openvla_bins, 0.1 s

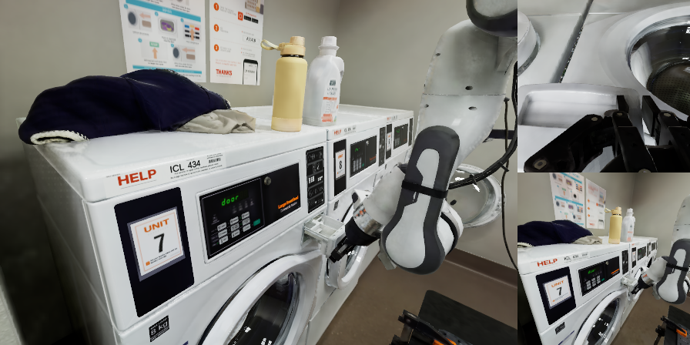R 225 241 728, -28 71 65, -71 30 -63, 17. Camera 136, 6 -94 -34

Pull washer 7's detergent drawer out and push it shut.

128 128 128 128 128 128 0
